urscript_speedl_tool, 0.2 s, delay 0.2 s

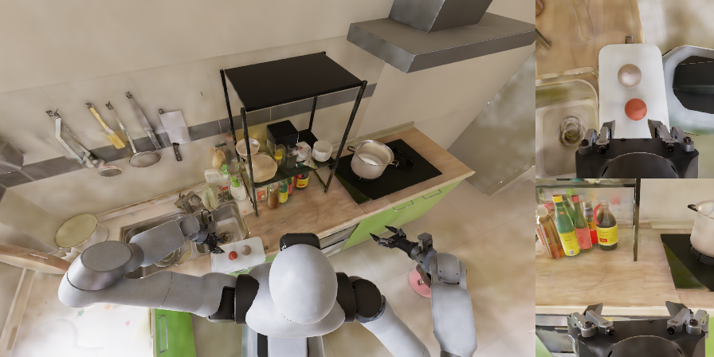R 509 935 433, -33 58 75, 92 -1 40, 90. L -237 1029 390, 31 95 8, 24 0 -97, 48. Camera 1167, -1 78 63, 100 1 0

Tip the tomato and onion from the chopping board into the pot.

speedl(in_tool([0.000, 0.000, 0.000, 0.00, 0.00, 0.00]), a=5) # right
rq_move(0) # right
speedl(in_tool([-0.080, -0.009, -0.028, 0.01, -0.01, -0.02]), a=5) # left
rq_move(100) # left
